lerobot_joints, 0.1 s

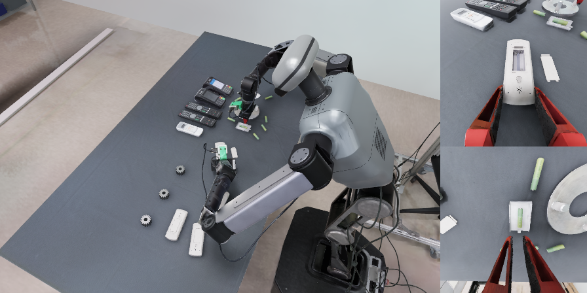R joints 19 134 -55 -24 -86 82, 343 -223 65, 1 0 -100, 1 -100 0, 14. L joints 1 144 -63 72 39 -37, 370 26 13, 37 -67 -64, -88 -48 0, 49. Camera 25 835 1167, 26 -59 -76, -91 -40 0
{"right_j1.pos": 18.9, "right_j2.pos": 134.5, "right_j3.pos": -54.8, "right_j4.pos": -24.1, "right_j5.pos": -85.8, "right_j6.pos": 81.8, "right_grip.pos": 14, "left_j1.pos": 1.3, "left_j2.pos": 144.0, "left_j3.pos": -62.9, "left_j4.pos": 71.8, "left_j5.pos": 39.2, "left_j6.pos": -37.2, "left_grip.pos": 49}

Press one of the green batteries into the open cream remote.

{"right_j1.pos": 16.9, "right_j2.pos": 133.9, "right_j3.pos": -56.0, "right_j4.pos": -25.3, "right_j5.pos": -85.0, "right_j6.pos": 79.9, "right_grip.pos": 14, "left_j1.pos": 1.3, "left_j2.pos": 144.0, "left_j3.pos": -62.9, "left_j4.pos": 71.8, "left_j5.pos": 39.2, "left_j6.pos": -37.2, "left_grip.pos": 5}
